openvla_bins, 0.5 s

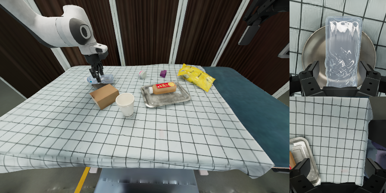R 242 -103 189, 2 75 66, -3 66 -75, 85. L -286 -122 598, 3 75 67, 7 66 -75, 63. Camera 357, -2 -74 -67

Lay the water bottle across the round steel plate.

128 128 128 128 128 128 255 127 85 89 128 129 128 254
